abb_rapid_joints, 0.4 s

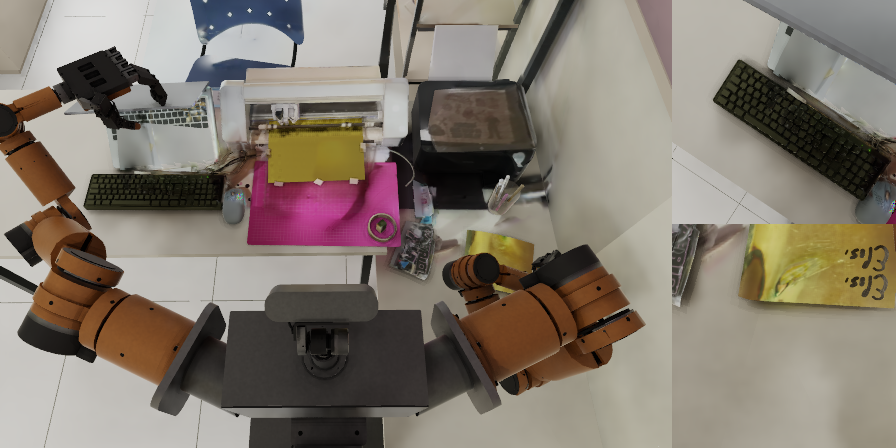R joints 94 -105 -88 -107 95 -125 -96, 168 -600 123, 30 16 -94, 72 60 33, 78, tips -96 -69 153, -123 -149 155, -99 -168 151, -37 -90 43, -19 -109 34. L joints -109 -40 -148 74 -98 -93 -128, 574 491 408, -15 -14 -98, 96 -26 -11, 80, tips -96 68 154, -127 152 148, -99 170 151, -37 90 43, -18 109 35. Camera -223 -21 1391, 43 0 -90, -1 -100 -1
T_ROB_R: MoveAbsJ [94.1,-104.5,-87.5,-106.7,95.2,-124.8,-96.1], vmax, fine, tool0;
T_ROB_R: g_MoveTo 78.0;
T_ROB_R: Set_thumb [-96.0,-69.5,153.0];
T_ROB_R: Set_index [-123.3,-149.4,155.1];
T_ROB_R: Set_middle [-99.3,-168.5,151.0];
T_ROB_R: Set_ring [-37.1,-90.4,43.0];
T_ROB_R: Set_little [-19.2,-109.2,34.2];
T_ROB_L: MoveAbsJ [-108.8,-39.8,-148.1,73.6,-98.3,-93.1,-128.2], vmax, fine, tool0;
T_ROB_L: g_MoveTo 79.7;
T_ROB_L: Set_thumb [-96.2,68.2,154.0];
T_ROB_L: Set_index [-126.5,151.8,148.3];
T_ROB_L: Set_middle [-99.3,169.7,151.4];
T_ROB_L: Set_ring [-36.6,90.4,43.2];
T_ROB_L: Set_little [-18.2,109.1,35.0];

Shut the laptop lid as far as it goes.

T_ROB_R: g_MoveTo 77.3;
T_ROB_R: Set_thumb [-96.4,-70.3,152.3];
T_ROB_R: Set_middle [-99.6,-168.8,150.9];
T_ROB_R: Set_ring [-37.6,-90.8,42.3];
T_ROB_R: Set_little [-19.3,-109.3,34.1];
T_ROB_L: MoveAbsJ [-96.4,-50.8,-155.7,82.9,-101.1,-94.6,-123.2], vmax, fine, tool0;
T_ROB_L: g_MoveTo 78.6;
T_ROB_L: Set_thumb [-96.7,68.9,153.5];
T_ROB_L: Set_index [-125.8,151.2,149.2];
T_ROB_L: Set_middle [-99.5,169.9,151.3];
T_ROB_L: Set_ring [-36.7,90.4,43.2];
T_ROB_L: Set_little [-18.4,109.4,35.1];
